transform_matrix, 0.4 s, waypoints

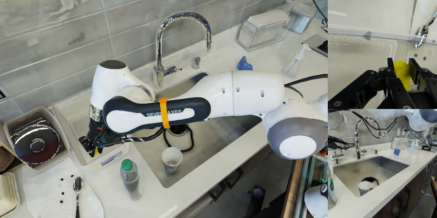R 794 318 257, 11 40 -91, 22 88 42, 29. Camera 412 491 931, 32 -54 -78, -86 -51 0
matrix: -0.971 0.216 0.106 0.794 0.240 0.884 0.402 0.318 -0.007 0.416 -0.909 0.257; gripper: 0.029

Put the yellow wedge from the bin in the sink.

matrix: -0.939 0.317 0.135 0.747 0.344 0.856 0.385 0.214 0.007 0.408 -0.913 0.358; gripper: 0.000
